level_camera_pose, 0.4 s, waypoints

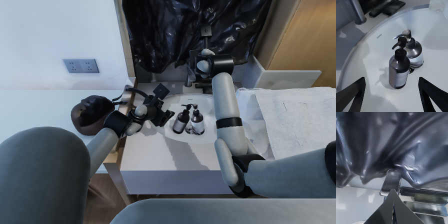R 120 321 644, -13 34 93, 99 -1 14, 0. L -2 468 482, 62 46 63, 65 13 -75, 67. Base. Camera 538, 0 71 70, 100 0 0
R530580411487534593599499514000 L499617370562546563565513425067 B500500500

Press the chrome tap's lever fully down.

R529583416485533593599500515000 L499617370562546564565514426068
